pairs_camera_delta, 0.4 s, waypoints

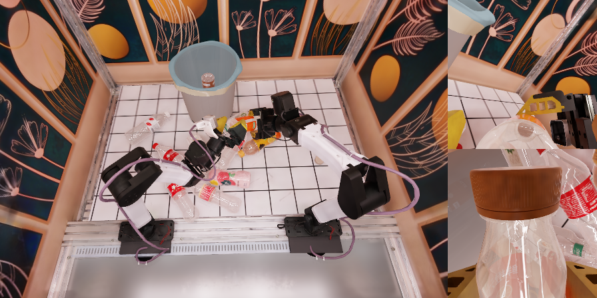R 105 -97 922, -56 -10 82, 12 97 19, 54. L 32 -99 864, 56 -80 23, 59 19 -78, 96. Camera 952, -3 -49 -87

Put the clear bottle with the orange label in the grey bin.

R: position x=-6 y=-18 z=-9 rotation rx=+3.8 ry=-2.2 rz=+1.5 grip=-41 | L: position x=+4 y=-3 z=+10 rotation rx=-1.0 ry=-1.0 rz=-0.6 grip=+1
